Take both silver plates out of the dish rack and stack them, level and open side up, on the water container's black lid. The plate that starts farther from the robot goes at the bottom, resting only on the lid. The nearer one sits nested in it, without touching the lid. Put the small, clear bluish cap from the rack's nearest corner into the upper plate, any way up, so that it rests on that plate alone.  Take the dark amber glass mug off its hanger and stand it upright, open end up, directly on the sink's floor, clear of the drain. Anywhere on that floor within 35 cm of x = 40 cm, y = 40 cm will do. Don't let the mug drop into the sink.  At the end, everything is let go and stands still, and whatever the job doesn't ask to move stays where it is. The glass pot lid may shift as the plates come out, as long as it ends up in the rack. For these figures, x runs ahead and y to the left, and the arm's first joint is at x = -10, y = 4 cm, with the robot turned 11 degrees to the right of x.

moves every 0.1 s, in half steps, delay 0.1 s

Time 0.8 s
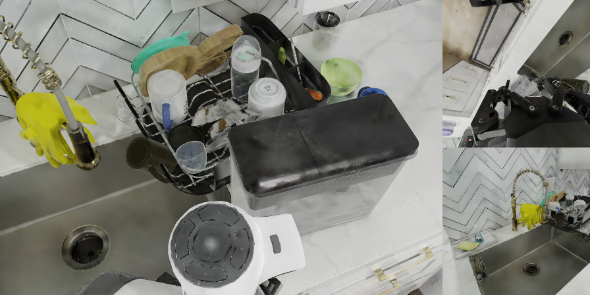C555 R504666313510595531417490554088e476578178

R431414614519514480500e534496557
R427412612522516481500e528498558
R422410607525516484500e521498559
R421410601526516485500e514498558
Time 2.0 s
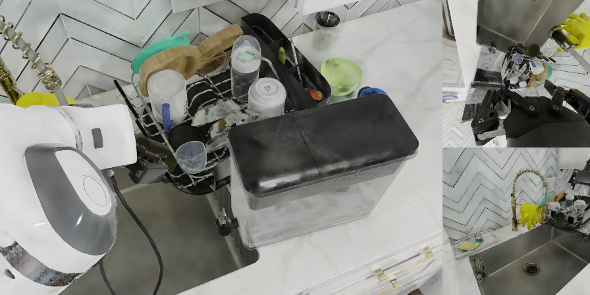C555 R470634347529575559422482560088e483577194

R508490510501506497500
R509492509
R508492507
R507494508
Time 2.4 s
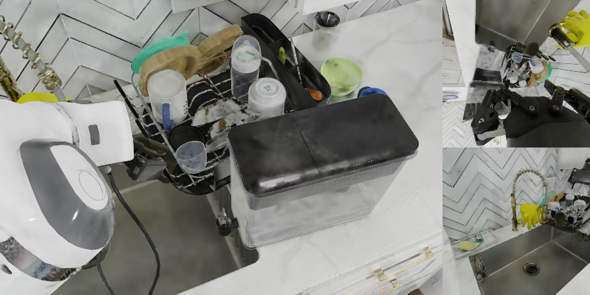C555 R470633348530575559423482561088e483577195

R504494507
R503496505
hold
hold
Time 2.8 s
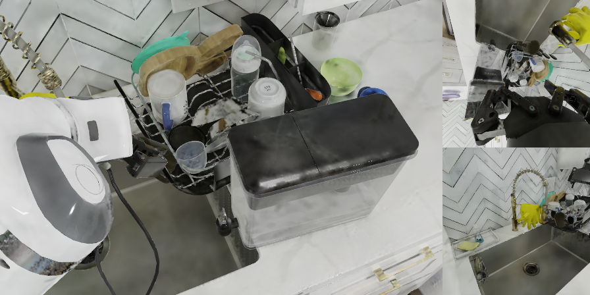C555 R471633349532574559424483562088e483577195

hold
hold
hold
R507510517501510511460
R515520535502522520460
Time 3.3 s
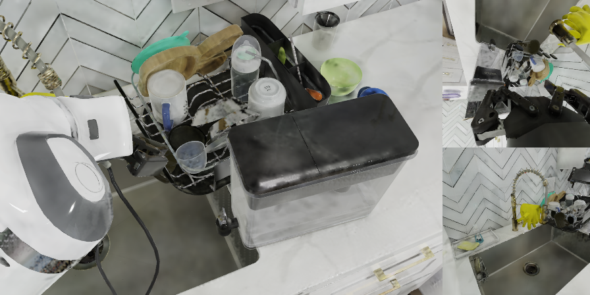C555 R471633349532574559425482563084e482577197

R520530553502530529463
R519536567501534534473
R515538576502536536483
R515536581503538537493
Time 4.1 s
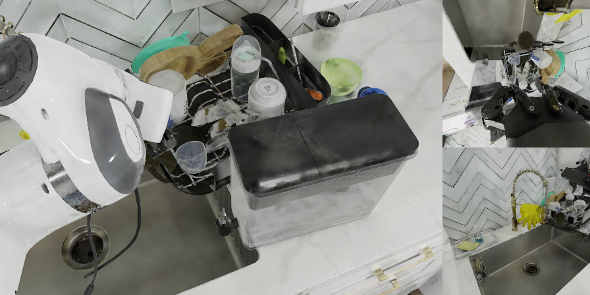C555 R478644365527584548460464584047e472580214

R524554580506528527500
R523556579505526525500
R523556574506524524500
R523556570505524522500
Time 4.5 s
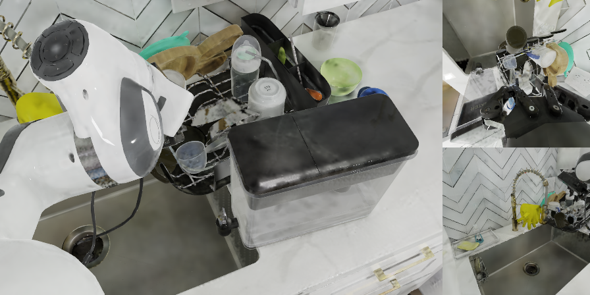C555 R481653374523586545477460589047e467585225

R520542556505518518500
R517536550504516516500
R512530546504514516500
R512526542504512516500
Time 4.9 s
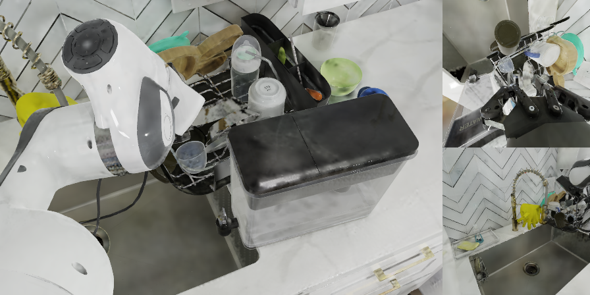C555 R484659379522587543486459590047e465589232

R512524537506510515500
R511522533505510513500
R509518529504508511500
R507516528504508511500
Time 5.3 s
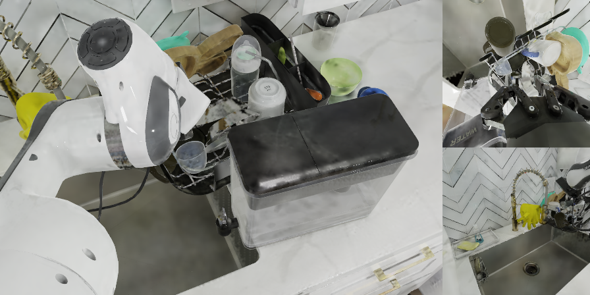C555 R485662383521588543491458590047e464591236

R507516528504508511500
R507516526504508511500
R508514523504506511500
R505510518503504510500
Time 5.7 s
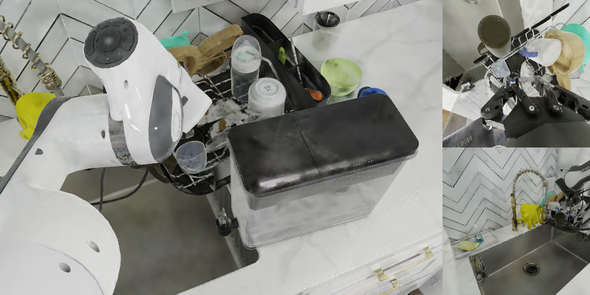C555 R485664385521588542495458590047e464593239

R505506513503504510500
R504504511503502510500
R503502510503502510500
R503502510502502508500
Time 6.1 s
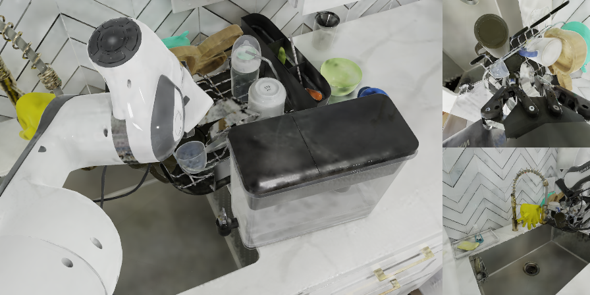C555 R486665386519588542497457590047e464594240

R504502507503500505500
R503502505
R500502504
hold
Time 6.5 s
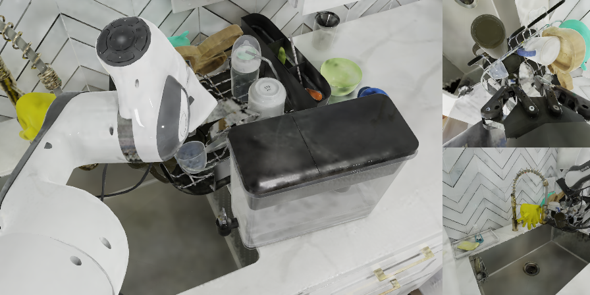C555 R486665387518588543499456590047e465594240

hold
hold
hold
hold
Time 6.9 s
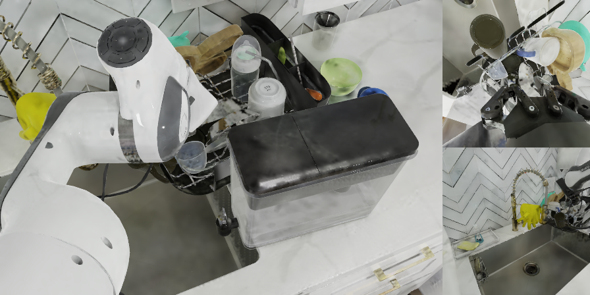C555 R486665387517588544498456590047e465594241

hold
R504520507
R507542517
R512560525
R513572532
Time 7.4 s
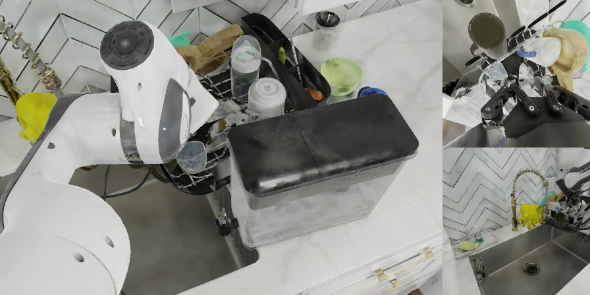C555 R487669388517588544498456590047e464596243

R513564536
R512552537
R508532530
R504518523
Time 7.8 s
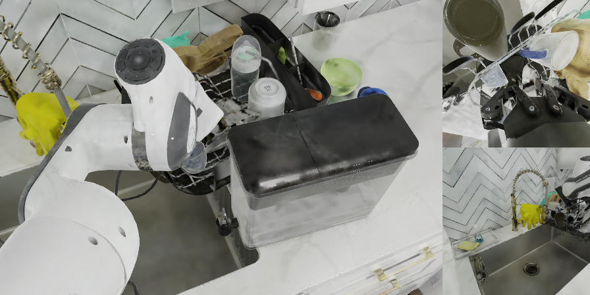C555 R488678392517589543498456590047e464600247

R501506518
R498500513
R498494513
R499494514
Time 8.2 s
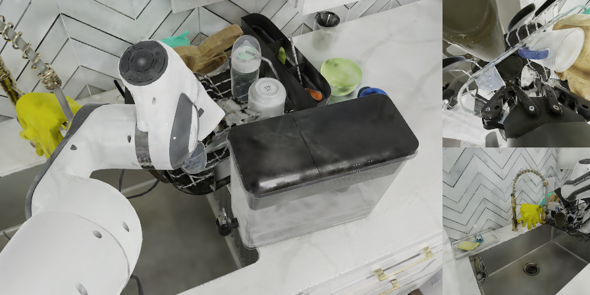C555 R489680394517588544498456590047e464602249

R499488514494492494500
R498486513489484488500
R501482513488478482500
R504478516487474477500
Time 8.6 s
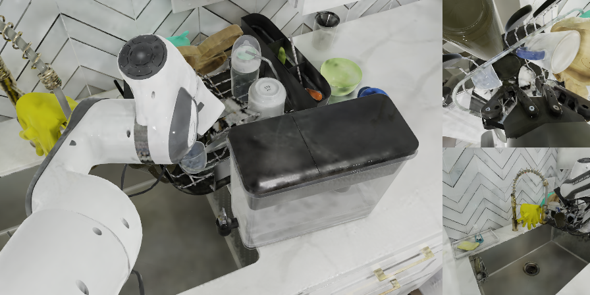C555 R488679396517588543493457590047e464603250

R515474519496474472500
R522470520501476469500
R528470521508476468500
R531466522512476468500
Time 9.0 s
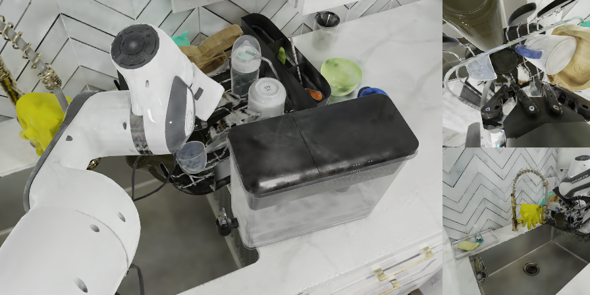C555 R489675399521587545476460588047e464605251

R533466518514476467500
R533470514514478467500
R532478512514490476500
R528484509517504486500
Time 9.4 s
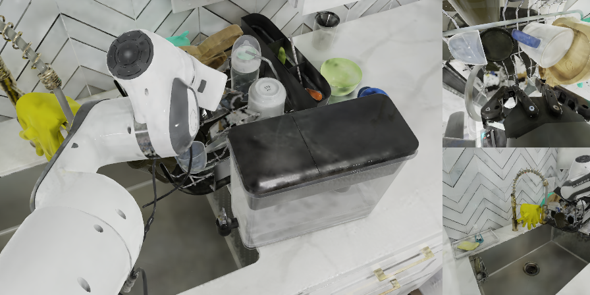C555 R493670404527579555461457581047e464605251

R525490509518516495500
R522496511521526500500
R521500513521530504500
R519500514522534506500
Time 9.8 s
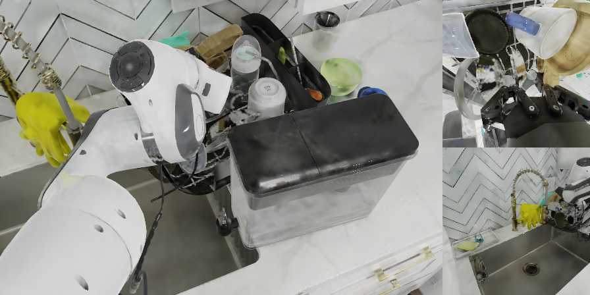C555 R497668406531574560465450579047e463606252

R520500516522532506500
R518496515521530504500
R516494516518526504500
R514492517516526505500
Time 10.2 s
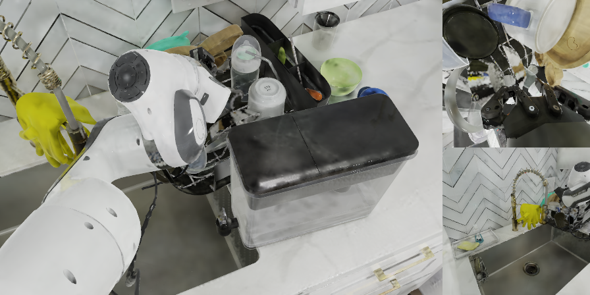C555 R500669408536570562479442578047e461608254

R512490518516524505500
R513490520518524504500
R509490516514518501500
R504492511509512500500
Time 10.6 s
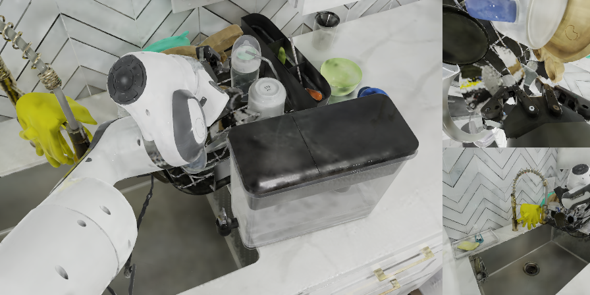C555 R502669410540567562489436576047e459611255

R500492509506508499500
R500488504503506498500
R500488504503506498500
R499490503503504498500
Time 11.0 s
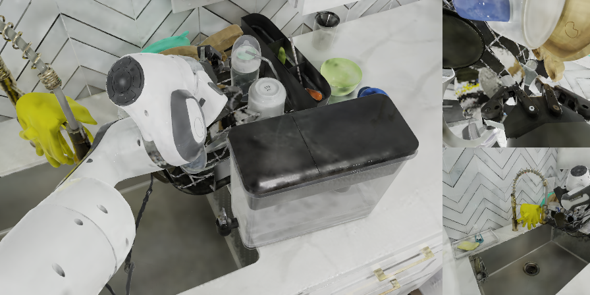C555 R502669411542566563492434575047e458612256

R498492501
hold
hold
hold
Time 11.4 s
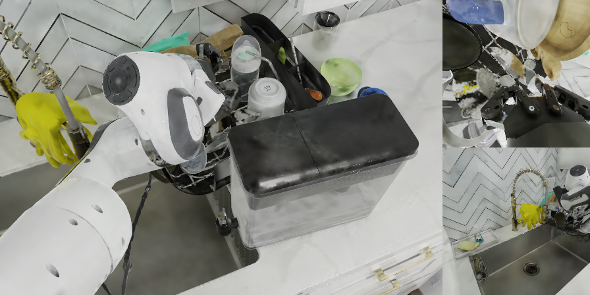C555 R502668411543565563493433574047e457612256

R503500498
hold
hold
hold
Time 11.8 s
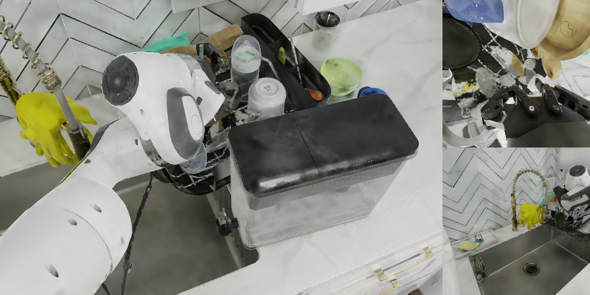C555 R502668411543564563492433574047e457612256

hold
R502504495498500501460
R501508490498500501460
R502508487498500501460
R502506487498500501466
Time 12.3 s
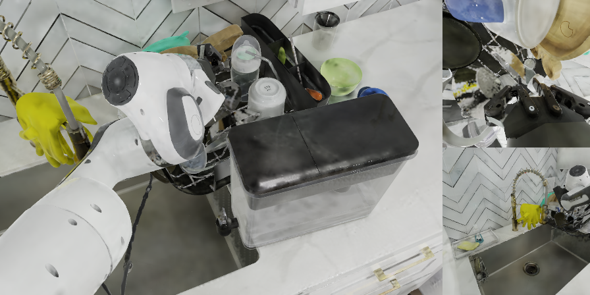C555 R502668411543564563492433574029e457612256

R502506487500500500476
R500502488500500500486
R497472490501500502495
R496450489501500502495
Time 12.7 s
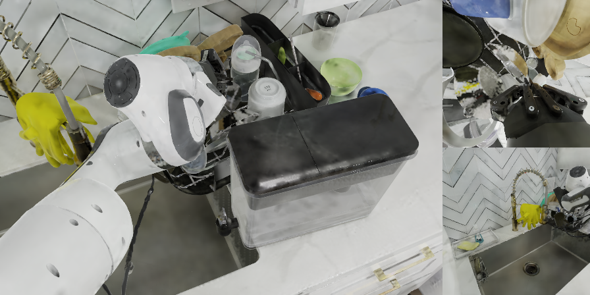C555 R503669411544565562492434575005e457612256

R497426486500500500495
R496402484
R495374480490496494495
R495358478482492487495
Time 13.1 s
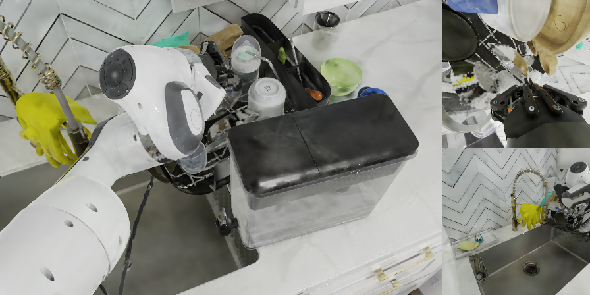C555 R504662410545564562491434574005e458610255

R499358469472488479495
R503366464467484473495
R512390459462482469495
R517414456461482467495
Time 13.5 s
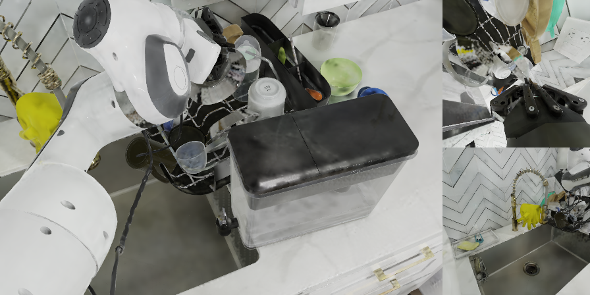C555 R504641406551566556482444581005e459606252

R523430455460480465495
R525438454458480466495
R525438454458480466495
R524434452458480466495
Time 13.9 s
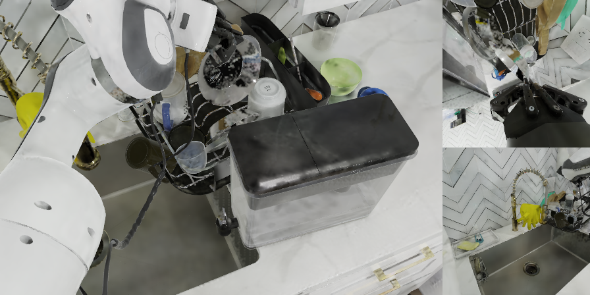C555 R508630400559565547469465588005e460604250

R524432452458480466495
R523432451457480464495
R523432451457480464495
R523436451455480465495
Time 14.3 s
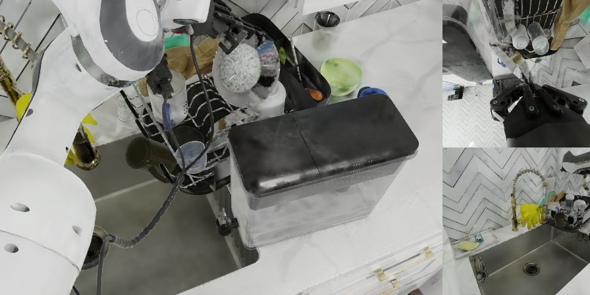C555 R513621393568562539458489590005e460604250

R522450449455480465495
R525464447455480465495
R530494447455480465496
R534522442455480468496
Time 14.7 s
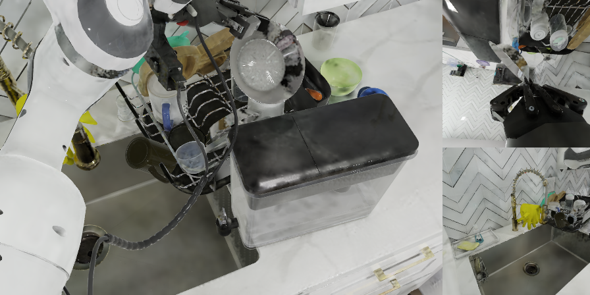C555 R518612387578554533453515587005e460602248

R539554439454480471495
R541572438453478473496
R527566453463480484496
R525570454464480485496
